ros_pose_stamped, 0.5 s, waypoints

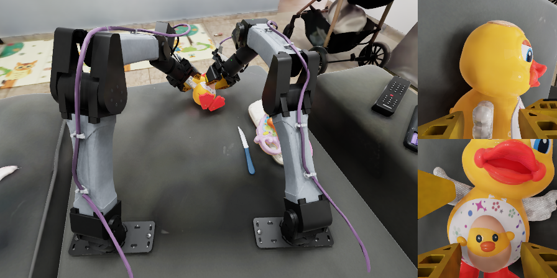R 501 -40 88, 1 64 -76, 36 -72 -60, 45. L 520 37 84, 36 -55 -75, 30 -69 65, 40. Camera -63 6 529, 57 -4 -82, -3 -100 3
right_pose: {position: {x: 0.5012, y: -0.0397, z: 0.0879}, orientation: {x: -0.924, y: -0.169, z: -0.068, w: 0.336}}
right_gripper: {position: 0.0447}
left_pose: {position: {x: 0.5201, y: 0.0369, z: 0.0838}, orientation: {x: 0.912, y: 0.209, z: 0.120, w: 0.331}}
left_gripper: {position: 0.0397}

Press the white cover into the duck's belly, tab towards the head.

right_pose: {position: {x: 0.4993, y: -0.0957, z: 0.1459}, orientation: {x: -0.913, y: -0.185, z: -0.132, w: 0.339}}
right_gripper: {position: 0.0440}
left_pose: {position: {x: 0.4935, y: 0.0798, z: 0.1438}, orientation: {x: 0.911, y: 0.211, z: 0.127, w: 0.332}}
left_gripper: {position: 0.0402}
